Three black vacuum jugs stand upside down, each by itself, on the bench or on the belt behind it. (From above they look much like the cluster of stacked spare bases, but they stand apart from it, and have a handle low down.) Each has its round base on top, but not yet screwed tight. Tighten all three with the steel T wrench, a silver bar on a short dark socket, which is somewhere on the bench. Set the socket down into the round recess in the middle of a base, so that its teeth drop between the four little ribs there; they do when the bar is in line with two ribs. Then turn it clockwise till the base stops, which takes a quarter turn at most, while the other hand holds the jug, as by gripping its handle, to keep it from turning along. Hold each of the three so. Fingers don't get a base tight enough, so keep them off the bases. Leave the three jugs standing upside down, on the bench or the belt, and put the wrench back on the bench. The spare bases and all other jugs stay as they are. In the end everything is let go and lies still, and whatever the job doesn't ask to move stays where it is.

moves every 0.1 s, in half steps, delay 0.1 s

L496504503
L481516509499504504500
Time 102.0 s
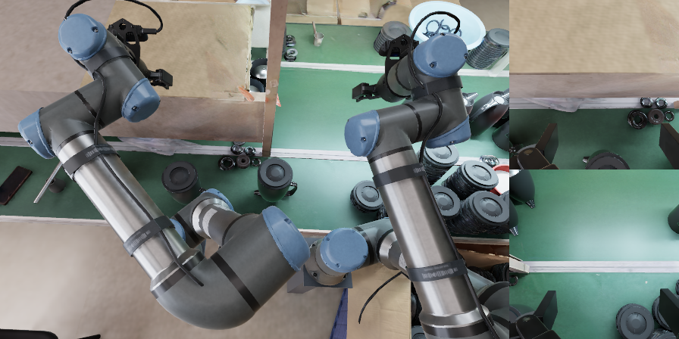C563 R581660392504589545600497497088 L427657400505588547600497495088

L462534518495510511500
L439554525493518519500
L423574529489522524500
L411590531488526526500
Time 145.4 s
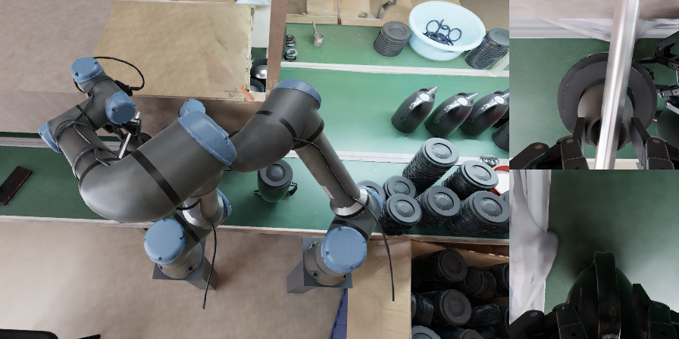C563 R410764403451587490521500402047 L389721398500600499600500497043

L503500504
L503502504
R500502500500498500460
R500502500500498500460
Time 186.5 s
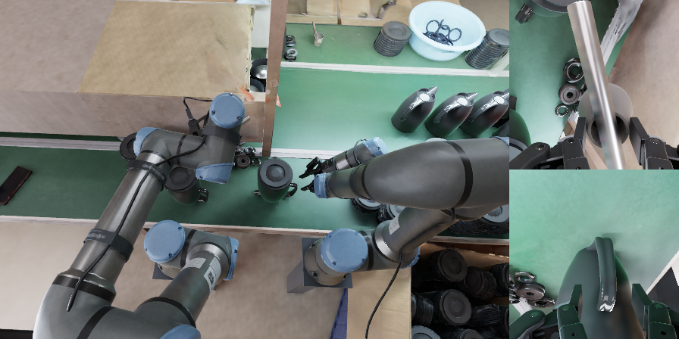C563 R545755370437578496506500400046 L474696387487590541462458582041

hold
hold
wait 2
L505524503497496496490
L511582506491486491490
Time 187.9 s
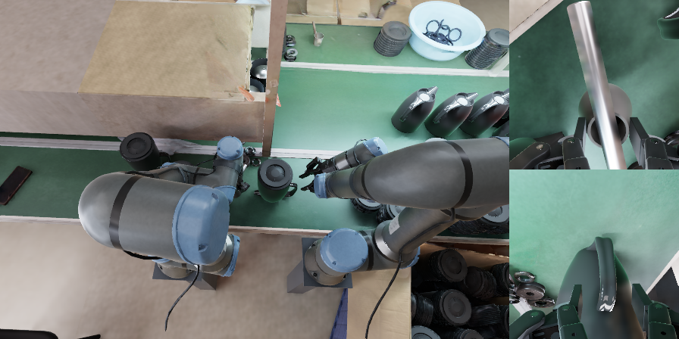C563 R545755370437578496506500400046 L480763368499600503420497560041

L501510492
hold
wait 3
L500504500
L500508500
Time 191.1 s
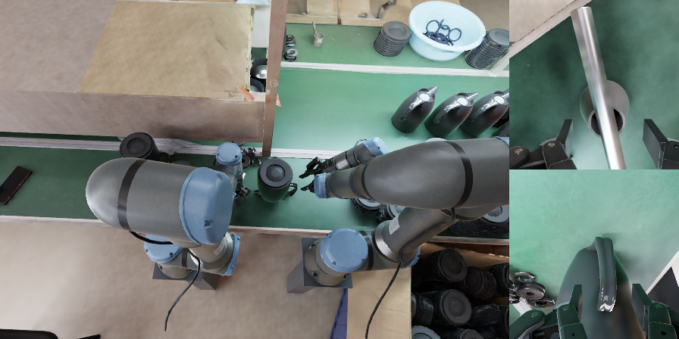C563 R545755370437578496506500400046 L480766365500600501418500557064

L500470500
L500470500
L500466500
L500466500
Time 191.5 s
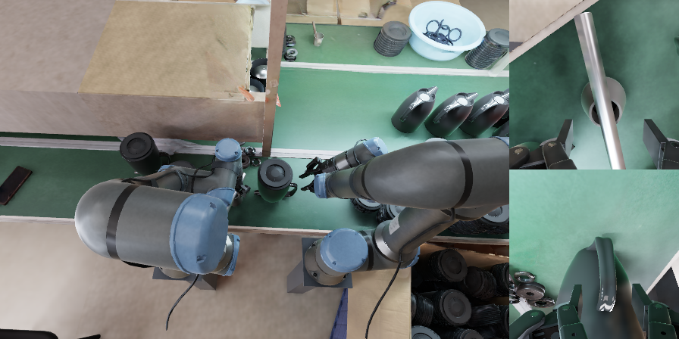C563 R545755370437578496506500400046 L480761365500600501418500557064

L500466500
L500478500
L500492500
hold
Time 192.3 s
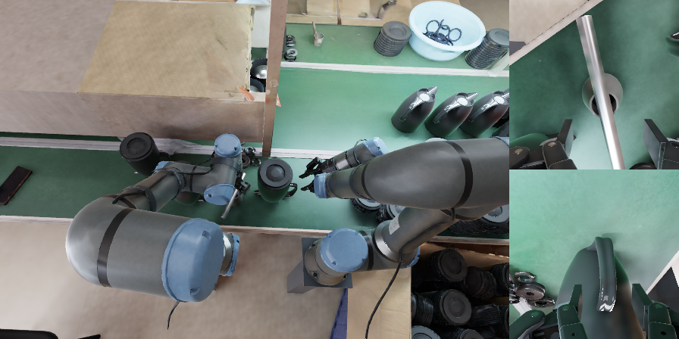C563 R545755370437578496506500400046 L480756365500600501418500557064

hold
hold
hold
hold
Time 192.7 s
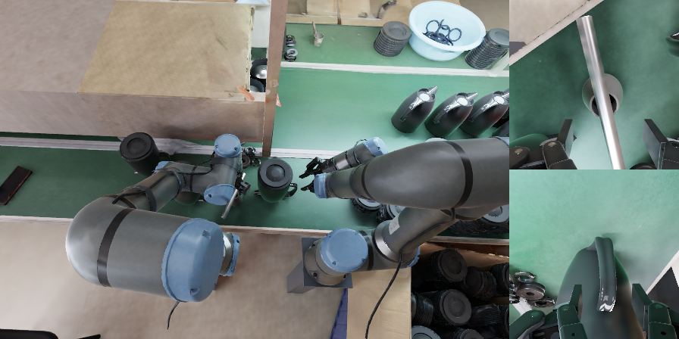C563 R545755370437578496506500400046 L480756365500600501418500557064

hold
hold
hold
hold
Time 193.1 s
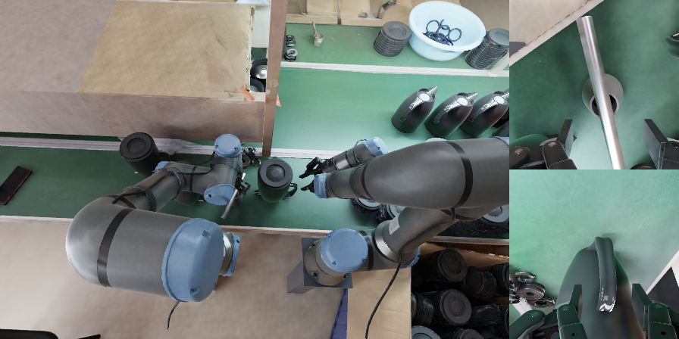C563 R545755370437578496506500400046 L480756365500600501418500557064

hold
hold
hold
hold
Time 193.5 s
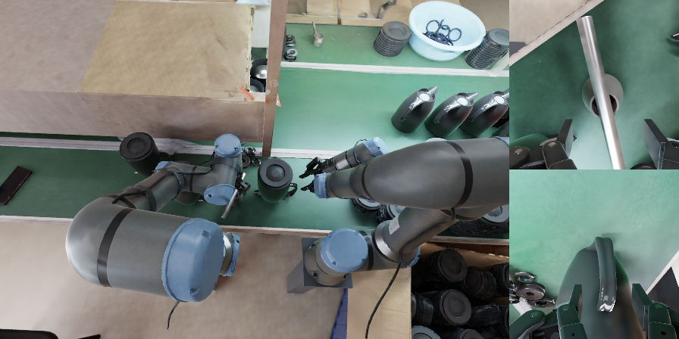C563 R545755370437578496506500400046 L480756365500600501418500557064

done
